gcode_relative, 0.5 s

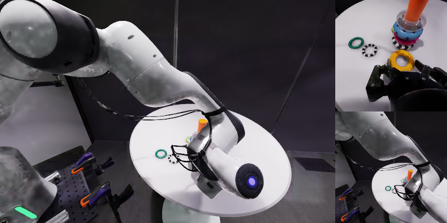R 582 -311 17, 45 54 -71, 77 -64 0, 88. Camera 196 -489 514, 60 64 -48, 73 -69 -1

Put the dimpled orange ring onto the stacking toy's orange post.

G91 G1 X0.3 Y0.5 Z-0.5
